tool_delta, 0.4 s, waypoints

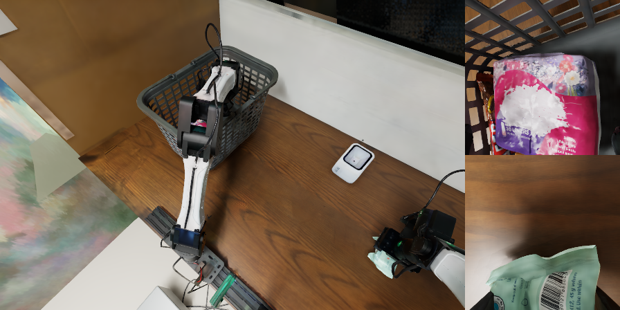R 468 712 146, 20 94 26, 78 1 -62, 59. L -112 608 588, -55 82 13, 75 43 51, 96. Camera 755, 0 83 56, 100 0 0

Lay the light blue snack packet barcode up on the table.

R492507512499499500494 L488506527512500503501
